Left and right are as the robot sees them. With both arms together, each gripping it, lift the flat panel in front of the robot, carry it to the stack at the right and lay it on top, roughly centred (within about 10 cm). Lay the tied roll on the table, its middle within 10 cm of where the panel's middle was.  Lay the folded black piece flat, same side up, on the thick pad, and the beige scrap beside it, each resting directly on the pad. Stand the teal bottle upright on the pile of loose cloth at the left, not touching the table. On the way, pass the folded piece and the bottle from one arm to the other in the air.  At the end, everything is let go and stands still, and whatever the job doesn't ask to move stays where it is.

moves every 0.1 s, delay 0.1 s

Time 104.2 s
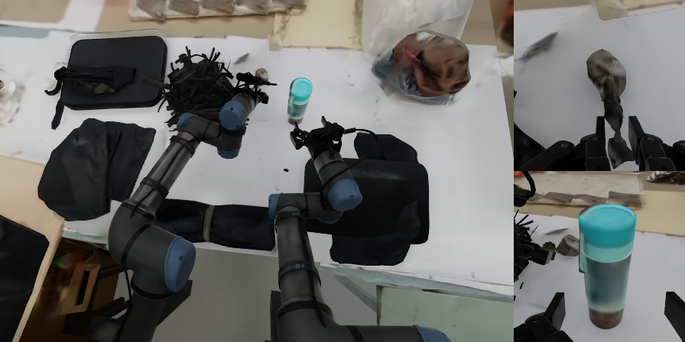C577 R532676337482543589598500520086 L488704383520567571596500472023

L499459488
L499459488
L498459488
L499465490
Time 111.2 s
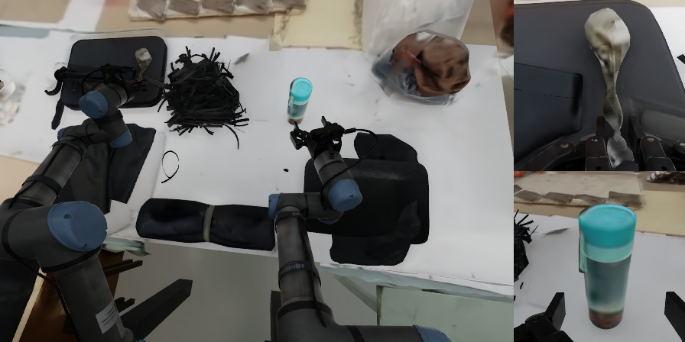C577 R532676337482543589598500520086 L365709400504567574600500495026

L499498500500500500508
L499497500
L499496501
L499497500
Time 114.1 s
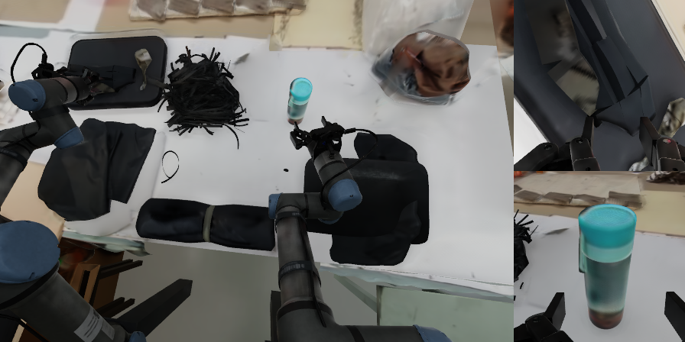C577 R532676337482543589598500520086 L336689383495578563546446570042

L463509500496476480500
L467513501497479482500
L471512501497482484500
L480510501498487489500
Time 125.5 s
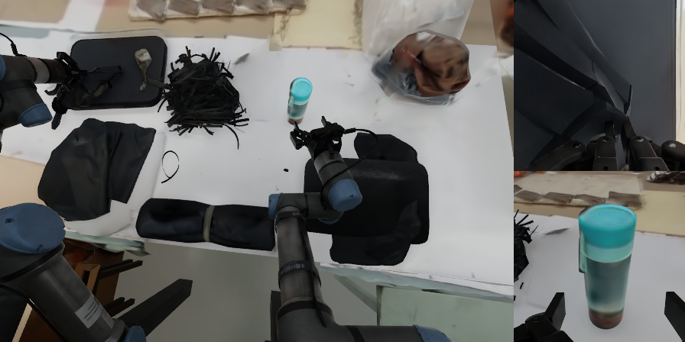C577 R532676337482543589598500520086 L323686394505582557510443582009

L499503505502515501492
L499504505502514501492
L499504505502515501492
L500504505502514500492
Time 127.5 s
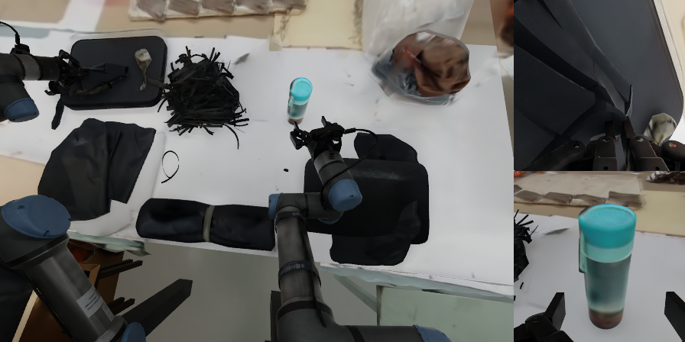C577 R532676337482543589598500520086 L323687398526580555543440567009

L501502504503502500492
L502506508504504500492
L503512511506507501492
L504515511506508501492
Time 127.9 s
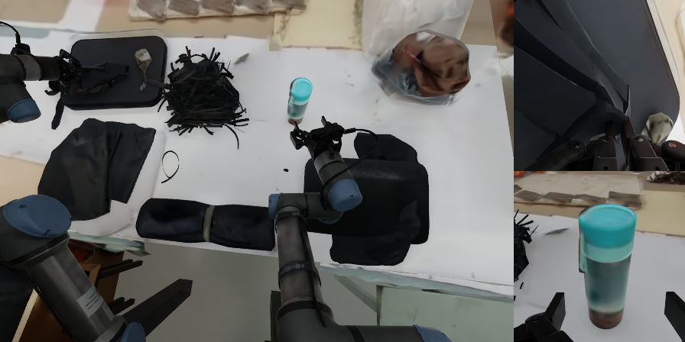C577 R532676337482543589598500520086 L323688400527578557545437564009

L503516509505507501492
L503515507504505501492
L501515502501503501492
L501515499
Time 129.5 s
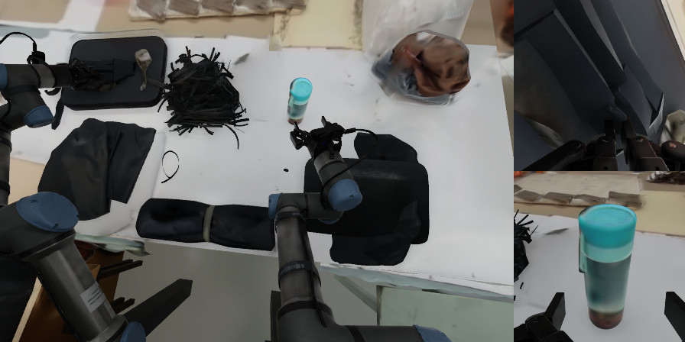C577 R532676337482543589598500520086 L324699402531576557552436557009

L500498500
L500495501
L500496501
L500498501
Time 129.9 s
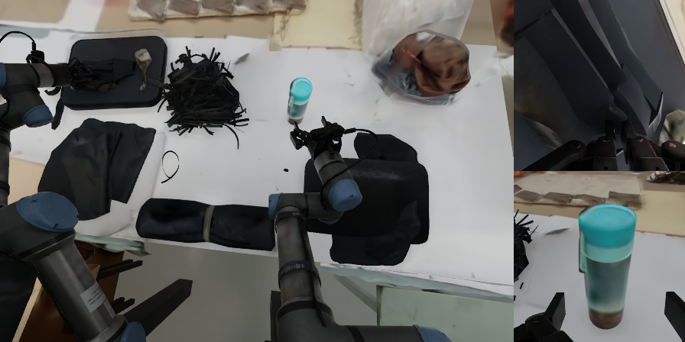C577 R532676337482543589598500520086 L324698402531576557552436557009

L501503499
L501503500
hold
hold
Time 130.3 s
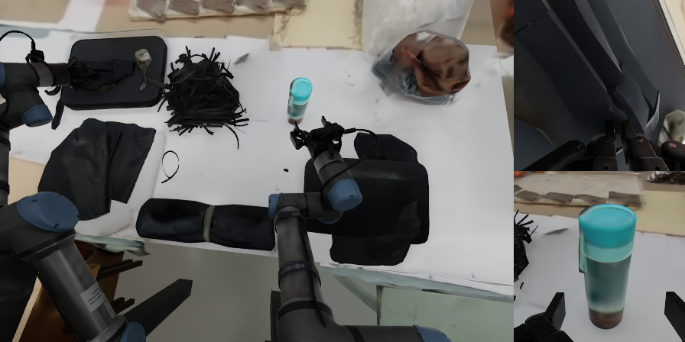C577 R532676337482543589598500520086 L324698402531576557552436557009

hold
hold
hold
hold
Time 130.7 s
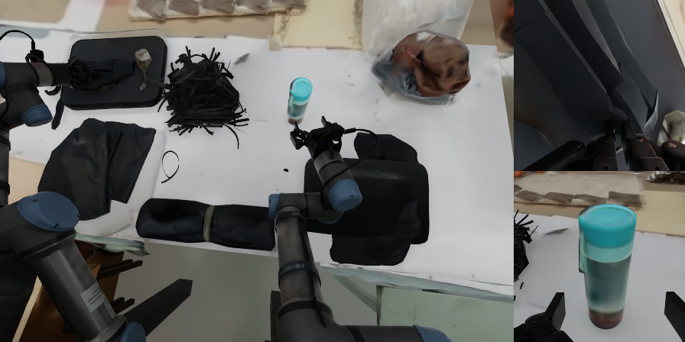C577 R532676337482543589598500520086 L324698402531576557552436557009

hold
hold
hold
L499500495
L498499491
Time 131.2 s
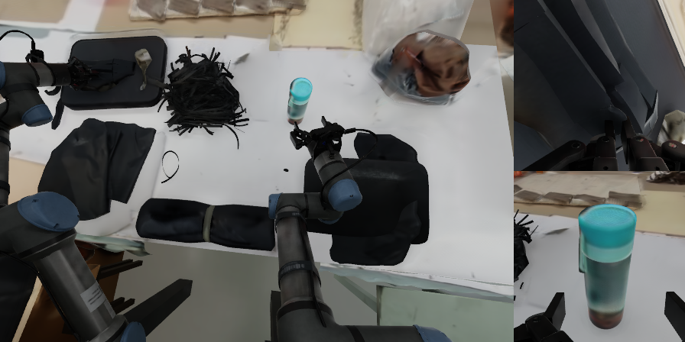C577 R532676337482543589598500520086 L324698402531576557552436557009

L497497488
L496496489
L496497488
L496498488
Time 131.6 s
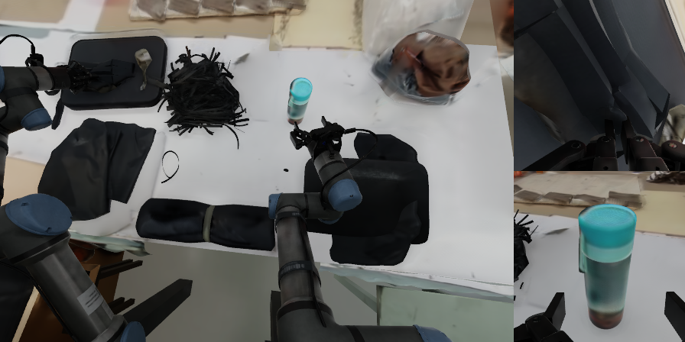C577 R532676337482543589598500520086 L324698398532576557552436557009

L497499488
L497500489
L497499493
L497499497
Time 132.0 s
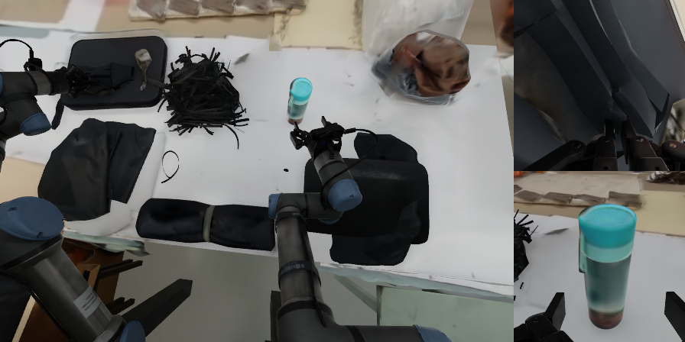C577 R532676337482543589598500520086 L323698394532576557552436557009

L498499499
L498499499
L498499499
L498499500
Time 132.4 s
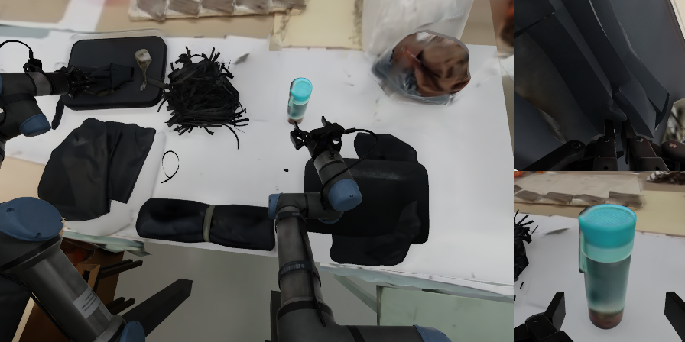C577 R532676337482543589598500520086 L323698393531576557552436557009

L498499500
L498499500
L498500499
L498499500
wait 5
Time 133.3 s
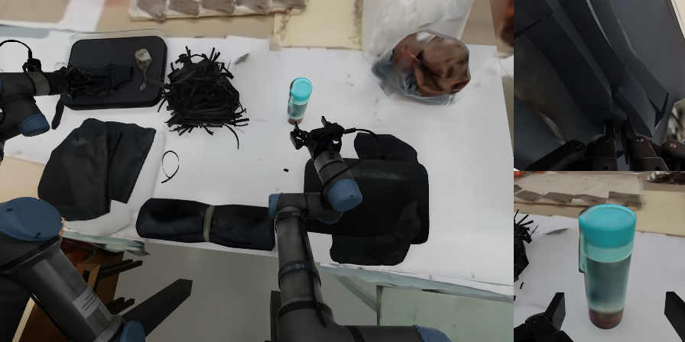C577 R532676337482543589598500520086 L323698393531576557552436557009

hold
hold
hold
hold
hold
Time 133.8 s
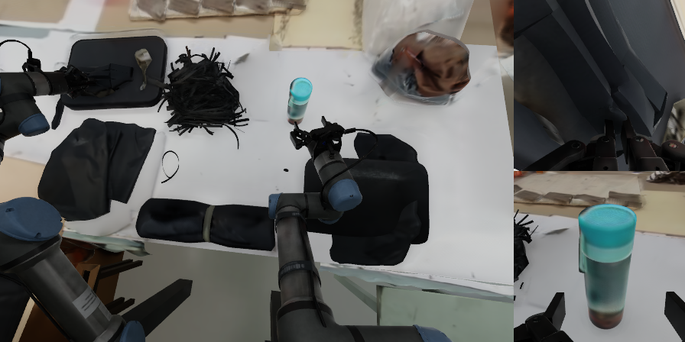C577 R532676337482543589598500520086 L323698393531576557552436557009

hold
hold
hold
hold
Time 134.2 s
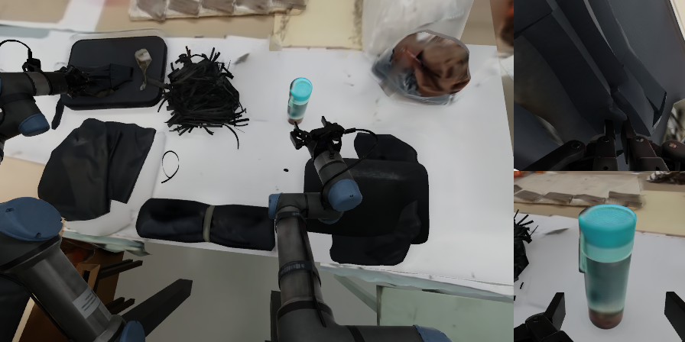C577 R532676337482543589598500520086 L323698394531576557552436557009

hold
hold
hold
L500498500499499503492
L500495500497499505492
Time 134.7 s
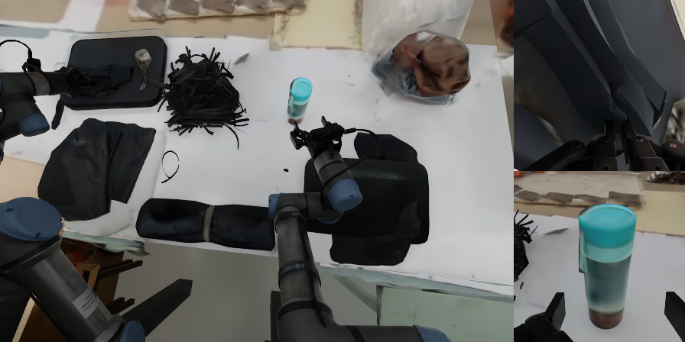C577 R532676337482543589598500520086 L323698394531576557552436557009

L500490500495498510492
L501484501493497513492
L501483502491496517492
L501483503490496519492
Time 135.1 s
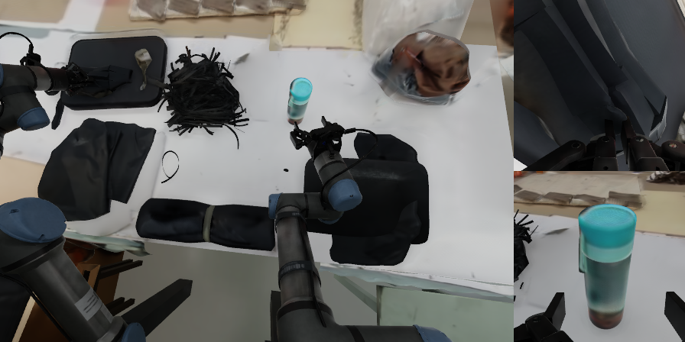C577 R532676337482543589598500520086 L322696394519583552557448563009

L501487503491496518492
L502493502492497515492
L502496502494498510492
L502497501495499507492
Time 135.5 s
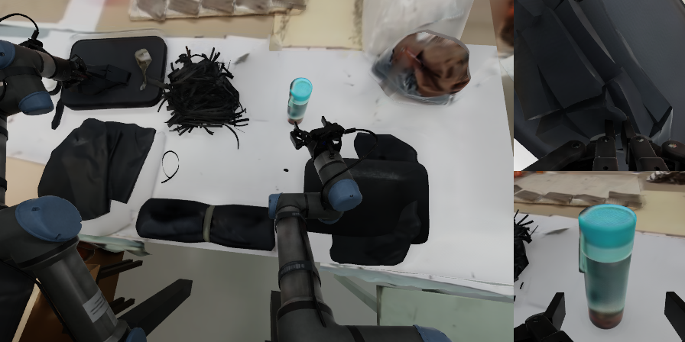C577 R532676337482543589598500520086 L322691395498590543563468570009

L501499500498499504492
hold
hold
L502496501
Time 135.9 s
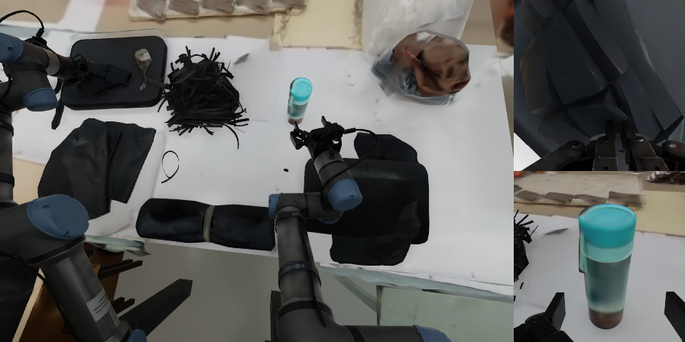C577 R532676337482543589598500520086 L322692395494592540564473572009

L502496500
L501497500
hold
hold
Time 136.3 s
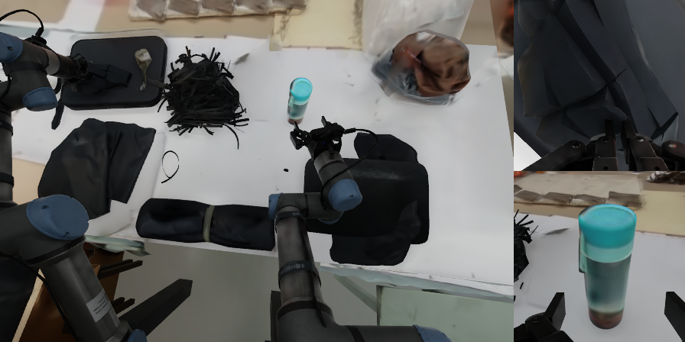C577 R532676337482543589598500520086 L323691395493591540564473572009

hold
hold
hold
L500504502
L500508504502500500492
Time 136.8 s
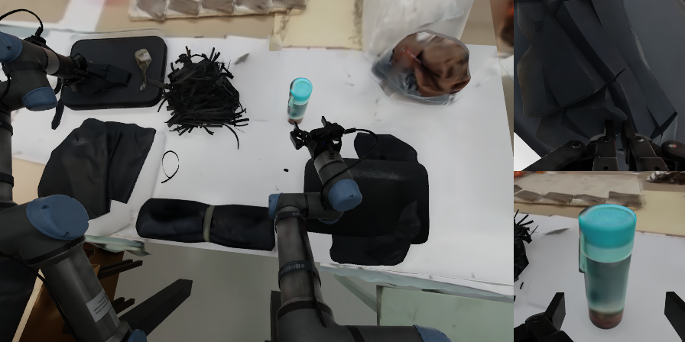C577 R532676337482543589598500520086 L322691395493591540564473572009

L501511506
L502514506503500500492
L501510507
L502514505502500500492
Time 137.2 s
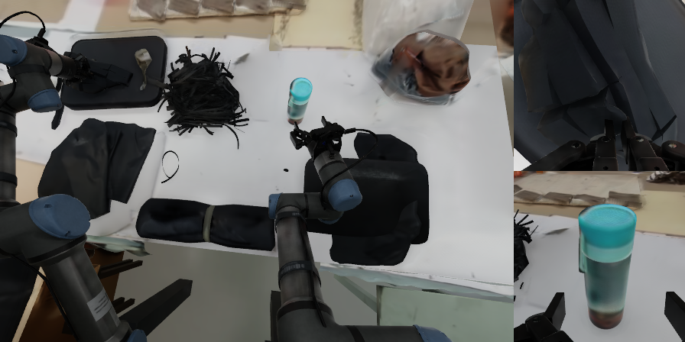C577 R532676337482543589598500520086 L322694397493590543564471571009

L502508503501500500522
L502506501501500500522
L501504500500500500522
L501501500500500500511
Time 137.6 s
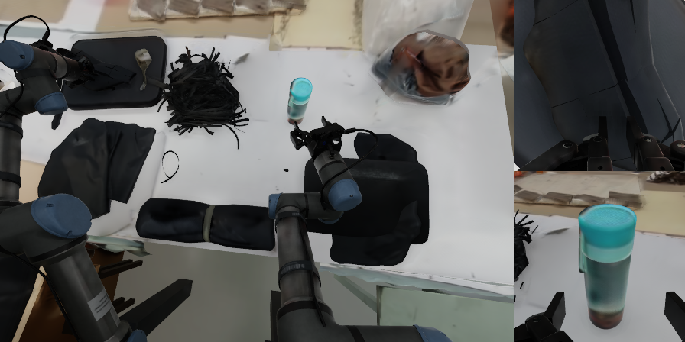C577 R532676337482543589598500520086 L323696398493589544564470571025

hold
hold
hold
hold
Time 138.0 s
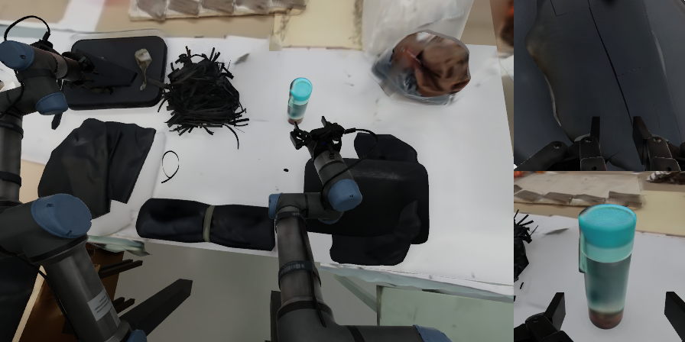C577 R532676337482543589598500520086 L323696398493589544564470571031

hold
hold
hold
L500493498
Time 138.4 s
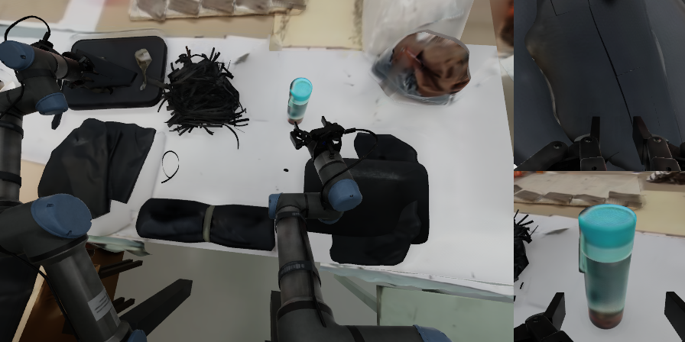C577 R532676337482543589598500520086 L323696398493589544564470571031

L500486496
L502474490501501500500
L503468487502502500500
L511462476506507499516
L516460468509511498516
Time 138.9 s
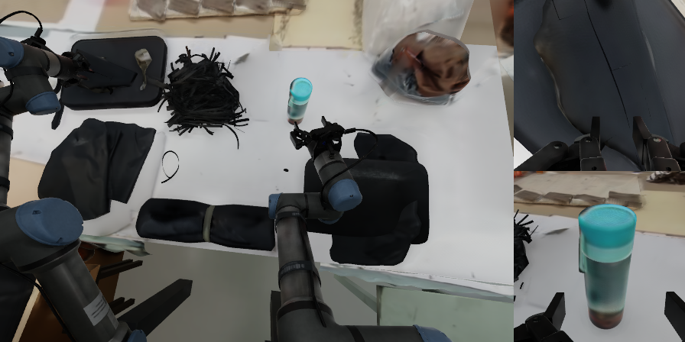C577 R532676337482543589598500520086 L324688394494589546565469569031

L519464464510512498525
L516467470509511499513
L512478479507508499513
L508483485505506499500
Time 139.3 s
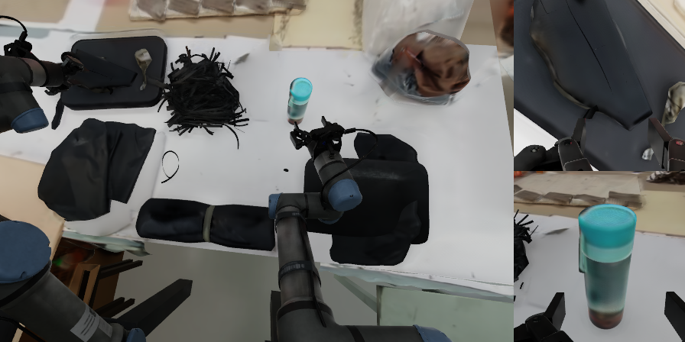C577 R532676337482543589598500520086 L331675383503583556573461555056

L503492493502502500500
L500496497
hold
hold
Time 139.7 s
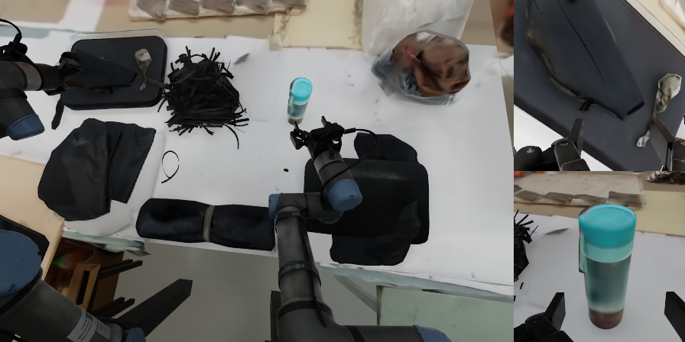C577 R532676337482543589598500520086 L333673380505582558575459552060

hold
R498502503500504500500 L504497496502503500500
R495503507500508500500 L508495492504506500500
R489506513500516500500 L516490482508511501507
R486510517500520500500 L519487476510514502507
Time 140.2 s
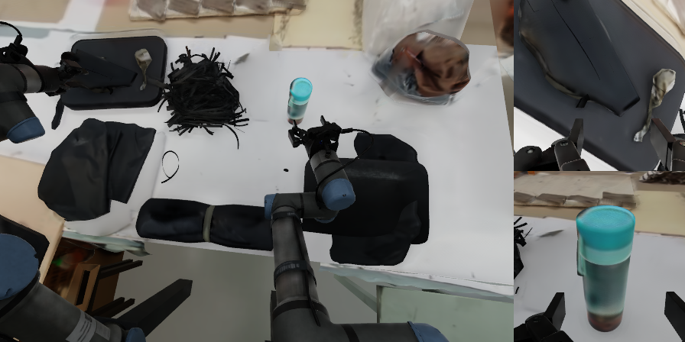C577 R531677339488543590599500513086 L335671378508580560578457546060

R483512523500524500500 L528483466513520502513
R484513526500525500500 L531481462514523503507
R491516532500518500500 L536480459515525503512
R500518536500509500500 L537480459516524503506
